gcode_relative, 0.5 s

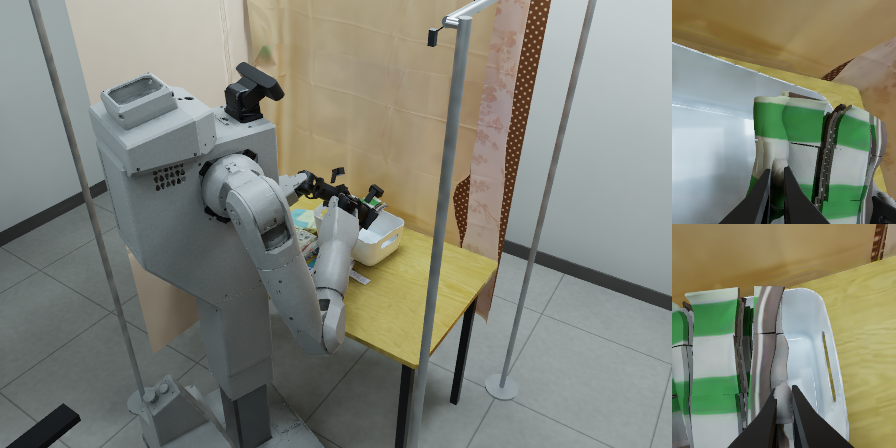R 558 34 189, 75 23 -62, 14 -97 -19, 9. L 560 145 186, 78 -26 -57, 13 -82 56, 9. Camera -523 -1246 1307, 48 67 -56, 81 -59 0

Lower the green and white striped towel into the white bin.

T1 G91 G1 X10.1 Y31.2 Z-6.4 A0.1 B0.0 C-0.1 S0.0
T2 G91 G1 X11.3 Y30.3 Z-4.8 A0.8 B-0.2 C0.3 S0.0
